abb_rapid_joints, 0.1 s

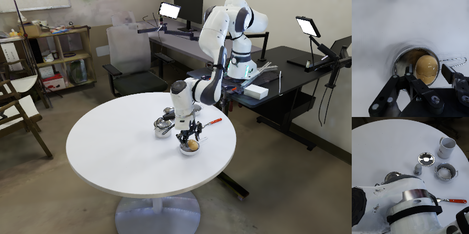R joints 24 64 -2 -78 9 128 -69, 596 267 35, -24 0 -97, -97 7 24, 60. Camera 1220 1002 799, -49 -69 -54, -81 58 0
MoveAbsJ [23.8,63.5,-2.1,-77.6,9.1,127.9,-69.1], vmax, fine, tool0;
g_MoveTo 60.0;

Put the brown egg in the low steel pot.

MoveAbsJ [23.9,63.7,-2.1,-77.8,10.4,129.1,-68.2], vmax, fine, tool0;
g_MoveTo 59.6;
